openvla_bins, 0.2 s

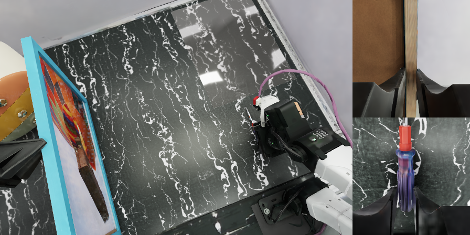R 264 83 735, -10 -2 99, 94 -33 9, 21. L -244 46 430, 62 -74 25, 1 -31 -95, 15. Camera 757, 0 -29 -96

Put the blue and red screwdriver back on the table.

128 128 128 127 128 127 108 128 128 128 128 128 128 0
